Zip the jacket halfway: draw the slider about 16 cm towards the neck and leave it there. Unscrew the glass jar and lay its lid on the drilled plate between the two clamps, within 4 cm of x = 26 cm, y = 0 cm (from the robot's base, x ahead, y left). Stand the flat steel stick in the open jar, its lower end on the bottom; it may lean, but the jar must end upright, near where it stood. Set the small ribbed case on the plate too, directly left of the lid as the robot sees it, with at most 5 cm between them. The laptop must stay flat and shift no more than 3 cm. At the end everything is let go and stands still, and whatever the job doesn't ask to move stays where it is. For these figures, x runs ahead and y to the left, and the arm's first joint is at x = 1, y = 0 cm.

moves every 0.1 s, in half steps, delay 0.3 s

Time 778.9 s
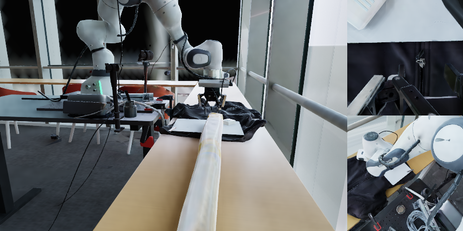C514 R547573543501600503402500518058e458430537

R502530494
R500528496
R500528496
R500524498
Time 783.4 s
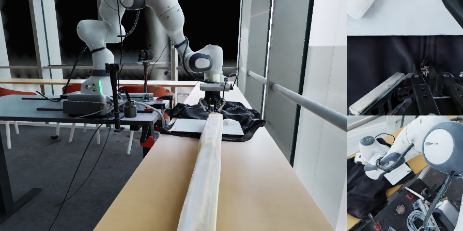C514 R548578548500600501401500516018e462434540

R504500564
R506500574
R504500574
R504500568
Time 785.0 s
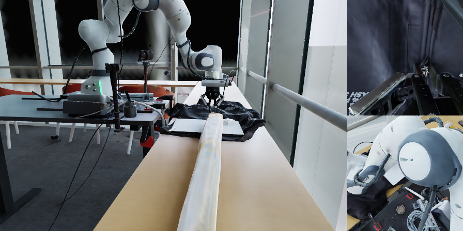C514 R553577580500600501401500515018e471433553

R502504508
R502504506
R502504506
R502504506
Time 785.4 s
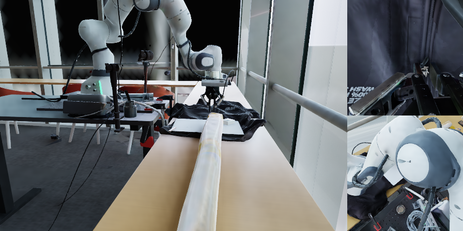C514 R553577582500600501401500514018e471433554

R502504506
R502504504
R502504504
R500502502
R500502500
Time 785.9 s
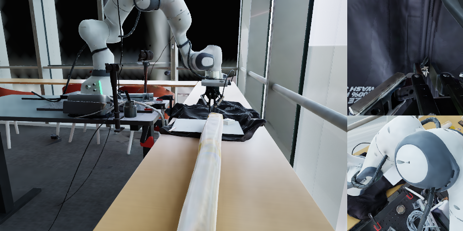C514 R553577582500600501401500516017e471433554

hold
hold
R500502498500500498528
R500502498500500498528
R500502498500500498527
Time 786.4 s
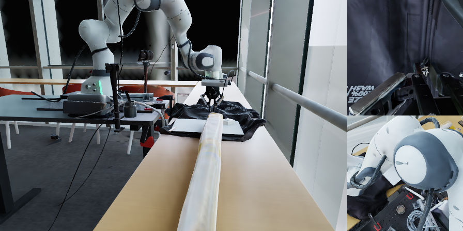C514 R553577583499600501401499516017e472433555

R504500502500500498519
R506496504500500498510
R508496504
R508496502
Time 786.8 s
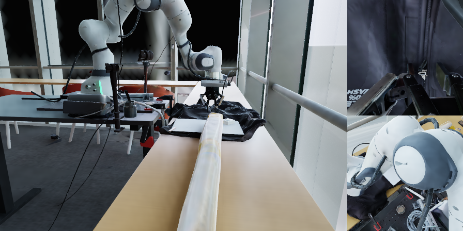C514 R552578582499600500401499516039e472433555

R506496500
R506496500
R506496500
R504496498
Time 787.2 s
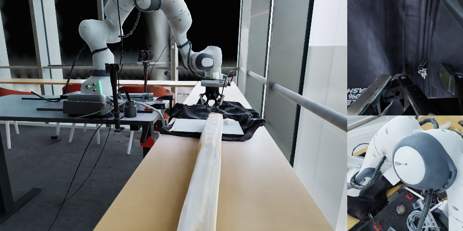C514 R553578583499600500401499516046e472433555

R502498498
R502498500
R500496500
R500496500
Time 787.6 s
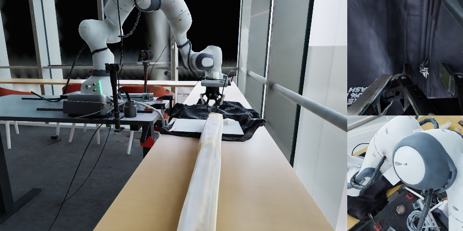C514 R553578583499600500401499517046e472433555

R498468498492502502500
R494442494484504505500
R476432471473506508500
R457432447467506512500
R444442435465506512500
R431460420465506512500
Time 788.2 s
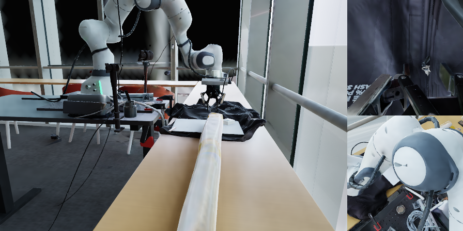C514 R554575582499600498402500518046e471431557

R423474411465508512500
R419482409467508512500
R434488430475506511500
R434486430475504509500
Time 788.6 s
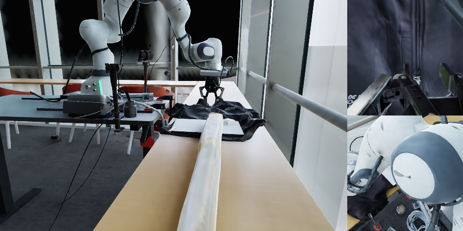C514 R550567574495598483402498521046e469424562

R432484428473504510500
R427484418469506510500
R438484436475506509500
R438482434475506509500
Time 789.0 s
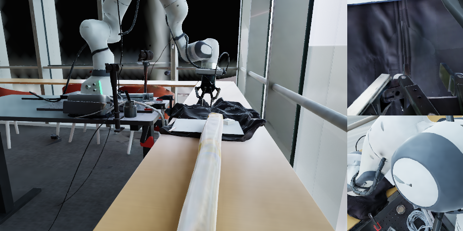C514 R542566564490595471403497525046e466420564

R434482430473506510500
R429480420469506512500
R440484436475504509500
R440484436475504509500
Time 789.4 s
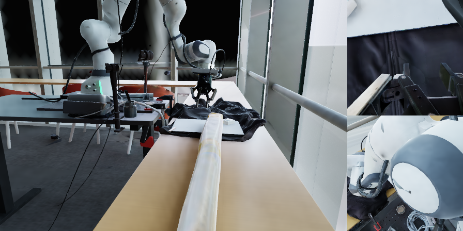C514 R536566555487591462404497527046e465418565

R434482432475506511500
R428482422471506510500
R439484438477504509500
R440486436475506509500
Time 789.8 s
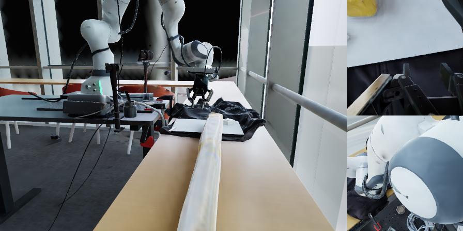C514 R528565544482585450405497531046e465417567

R438486432473506510500
R432486422469506512500
R445490439475506511500
R446498437477506511500
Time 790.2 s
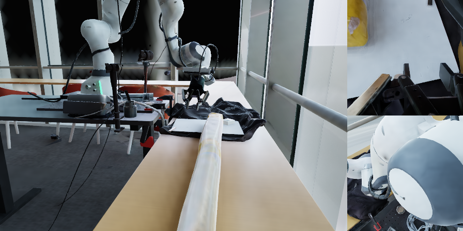C514 R520564534477578442406498534046e464416567

R446504431475506511500
R442510425473506510500
R450512437479506509500
R455514443481504509500
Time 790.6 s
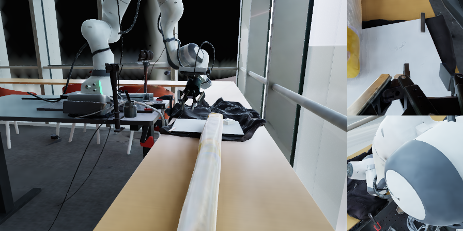C514 R514562525473570434407498536046e465417568

R463512450481504509500
R469512454481504509500
R474512460484504507500
R482512465488504507500
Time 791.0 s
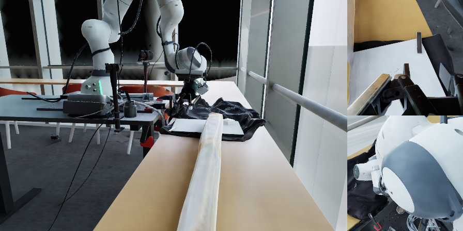C514 R507563514469562428408500539046e467419567

R484510469488502507500
R486508471490502507500
R486508473490502505500
R485508475490502505500
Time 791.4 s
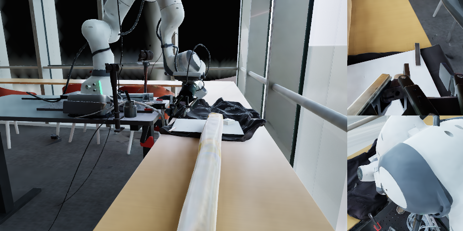C514 R504564509467556424409500540046e469422566

R485508475490502505500
R487508481492502506500
R489506485494502506500
R491506489496502506500
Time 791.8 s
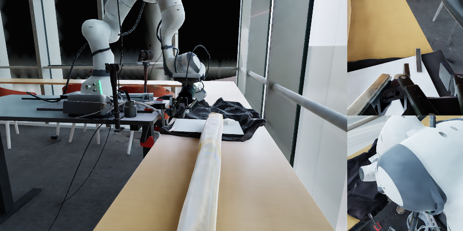C514 R503565506466554423409501541046e470423566

R492504492496502506500
R492504492496502504500
R492504494496500504500
R492504494
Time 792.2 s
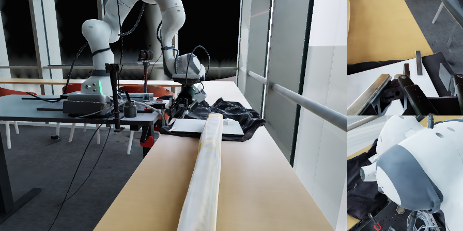C514 R503565505465552422409501541046e470424566

R494502496
hold
hold
hold
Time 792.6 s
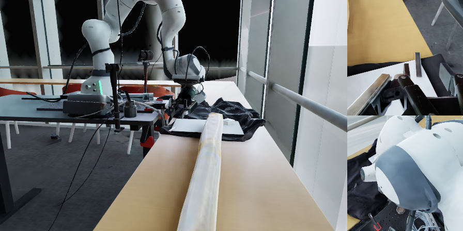C514 R502566504464551422409500542046e471425566

hold
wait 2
R497512488500502500485
R493524478500504500485
R495526478500504500489
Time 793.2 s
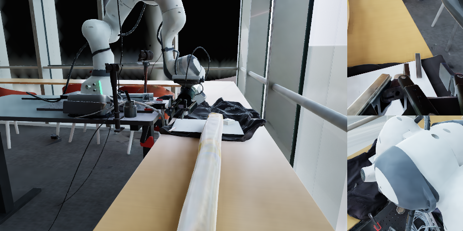C514 R502566504464550421409500541046e471426566

R495534478502502500488
R497538480504502500491
R499536484504502498493
R501538488
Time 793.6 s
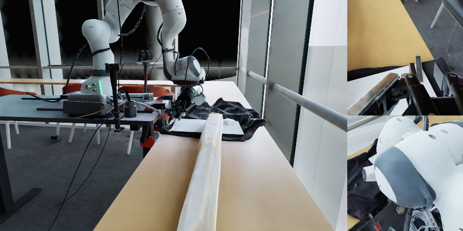C514 R501567501463549421409500542029e472427565

R500536492
R502536494
R502530496
R502530498506500498500
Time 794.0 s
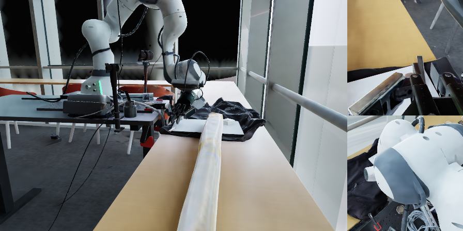C514 R500570499462548421410500543021e474430564

R502530498506500498500
R502532498506500498500
R502526498506500496500
R502522500506502496500
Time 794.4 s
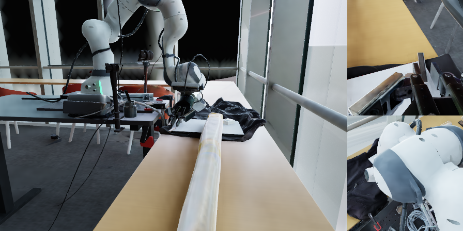C514 R500573499462548421410500543021e475433564

R502516500506502496500
R502514500506502496500
R502514500506502496480
R500514500506502498480
